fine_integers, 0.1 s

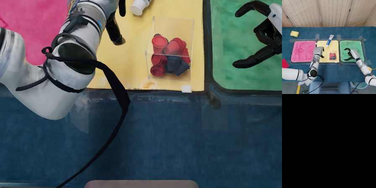R 446 -184 128, 12 86 -49, 99 -11 5, 96, tips -13 73 145, -18 154 149, -26 80 94, -40 82 78, -56 82 70. L 456 37 157, -2 -49 -87, 100 -2 -1, 54, tips 14 90 131, 31 134 147, 28 79 83, 42 83 73, 66 79 80. Camera -7 1 851, 43 0 -90, 0 -100 0
44568,-18380,12753,-16749,-15336,-10220,9560,-1320,7346,14468,-1755,15432,14932,-2613,8038,9372,-3966,8221,7831,-5593,8250,6989,45646,3718,15679,19557,19169,-5236,5374,1411,8952,13064,3129,13381,14697,2773,7869,8334,4206,8289,7263,6599,7854,7982

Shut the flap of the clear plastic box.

44552,-18671,12972,-16768,-15391,-10219,10132,-1320,7349,14466,-1775,15344,14950,-2612,8038,9370,-3966,8221,7831,-5593,8250,6989,45907,3705,15966,19511,19121,-5146,5985,1388,9033,12977,3129,13369,14695,2771,7871,8327,4209,8287,7269,6599,7854,7981
